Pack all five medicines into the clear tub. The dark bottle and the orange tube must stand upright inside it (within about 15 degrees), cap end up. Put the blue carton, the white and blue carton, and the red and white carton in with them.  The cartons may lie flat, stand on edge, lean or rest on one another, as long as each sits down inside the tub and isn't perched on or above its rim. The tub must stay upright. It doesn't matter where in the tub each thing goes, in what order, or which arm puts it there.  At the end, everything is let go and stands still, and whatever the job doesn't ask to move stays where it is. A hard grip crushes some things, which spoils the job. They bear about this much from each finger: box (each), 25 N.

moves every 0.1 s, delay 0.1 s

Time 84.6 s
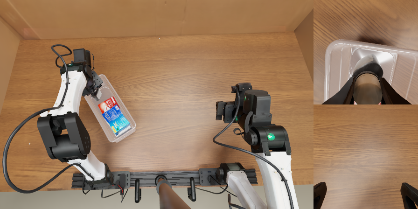C570 R565669309496577563600501504094 L422701340483597518574500568030

L498506500
L498506500
L499506500
L499506500
L499506500
L499506500
L500504500
L500503500
L500502500
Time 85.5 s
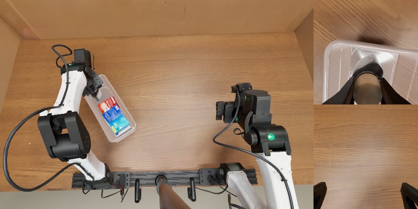C570 R565669309496577563600501504094 L422702340483597517574501568030

L500502500
L500502500
L500502500
L500502500
L500502500
L500502500
L500502500500500500520
L501501500500500500520
L501499500501500500511
L500494500
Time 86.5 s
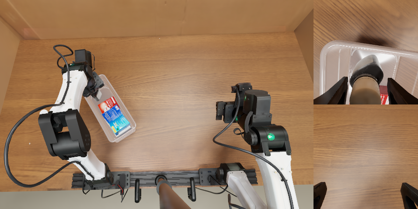C570 R565669309496577563600501504094 L422704340484597516574502568049

L496470500503500501500
L493447499505500501500
L477441487506501502500
L460444475509501503500
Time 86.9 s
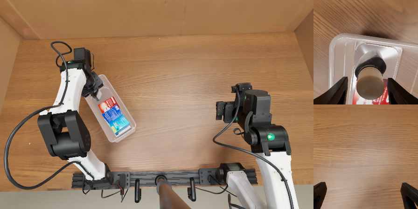C570 R565669309496577563600501504094 L418694337483597516573502568049

L444459459508504503511
L440475451506508503511
L440486450504511502505
L442489451504514503500
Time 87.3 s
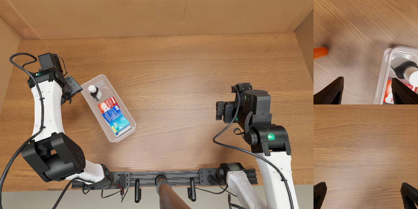C570 R565669309496577563600501504094 L398687322479596520572502569059

L446488455505517503500
L451487458506519503500
L468488473506520502500
L483490485506520502500
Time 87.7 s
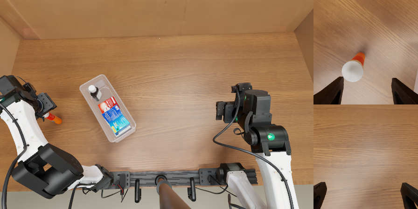C570 R565669309496577563600501504094 L378685306479595525580501560059

L498490497505517501500
L502491501505511501500
L504491502504506501500
L503491501504503500500
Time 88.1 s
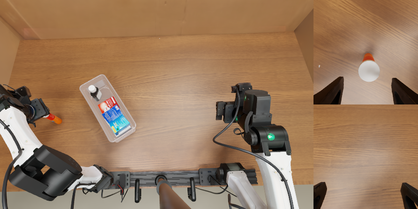C570 R565669309496577563600501504094 L377685306482594528586501552059

L502491501504502500500
L502491500504502500500
L502492500503501501500
L501494500
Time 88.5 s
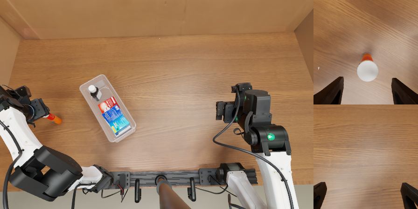C570 R565669309496577563600501504094 L378683306482594531586500550059

L501498500
hold
hold
hold
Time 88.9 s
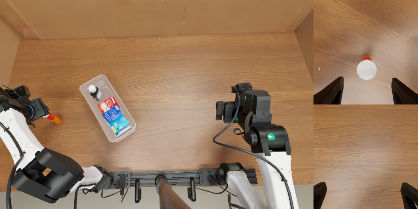C570 R565669309496577563600501504094 L378683306482593532587500550059

L500519500499500499500
L499536502498500498500
L499539502498500497500
L498535503498500498500
L497525504
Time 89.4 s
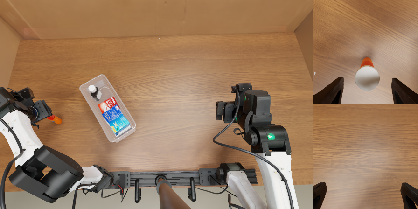C570 R565669309496577563600501504094 L377691307481592533587500550059

L498518503
L499512502498500498495
L499511501498500499495
L500510501498500499492
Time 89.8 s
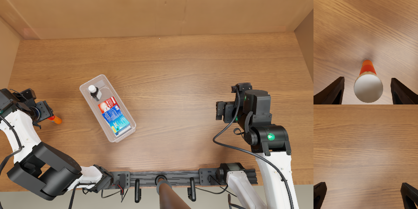C570 R565669309496577563600501504094 L376693308481592533587500550055

L500510500498500498492
L500509501498500498492
L500509501498500498495
L500507501
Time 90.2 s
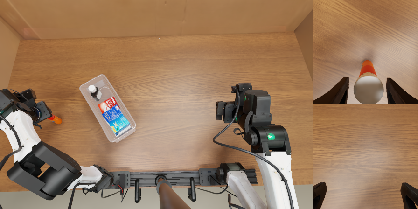C570 R565669309496577563600501504094 L376695308482593532587500550045

L500504501
hold
hold
hold
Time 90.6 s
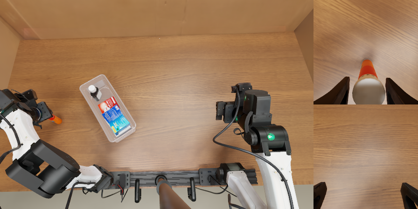C570 R565669309496577563600501504094 L376696308483593531587499550044

L500500501500500501495
L500500500500499501495
L500500499500499500492
L500500498500499500492
L500500499500499500492
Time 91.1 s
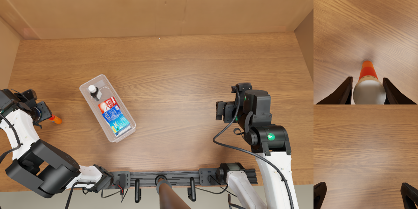C570 R565669309496577563600501504094 L376696308482593532587499550034

L501500499500500500492
L501500499500500500495
L501500499500500500495
L499474504501502502506
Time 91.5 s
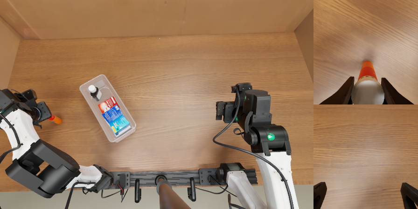C570 R565669309496577563600501504094 L376696308483593531587499550033

L498447509503505504500
L507427518504513505500
L516418529507521507500
L533424534507527506500
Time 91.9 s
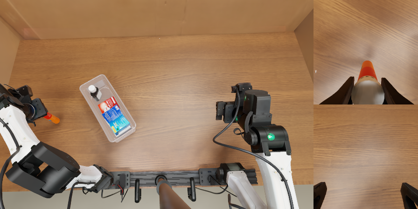C570 R565669309496577563600501504094 L379681309486594530590500544033

L542429536507529504500
L547433534508530504500
L549437533509530505500
L549440532512530506500
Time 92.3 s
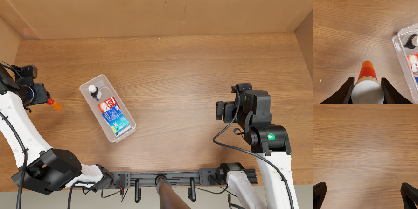C570 R565669309496577563600501504094 L394660318493593536599502516033

L549440532516530508500
L549442532517530508500
L551444531517530507500
L549471529509530503500
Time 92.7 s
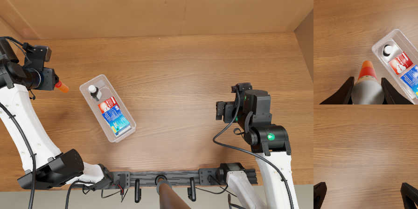C570 R565669309496577563600501504094 L410643328498586551599510487033

L548499525501530500500
L545533522491530498500
L542548521488531498500
L540555518487530498500
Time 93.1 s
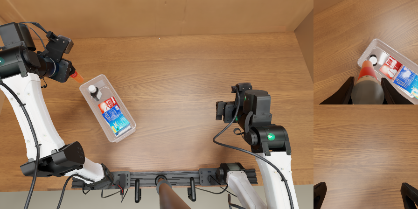C570 R565669309496577563600501504094 L425652336514590541590506456033

L539557517487530498500
L530541514492525498500
L522526511497520498500
L513508507501513498500
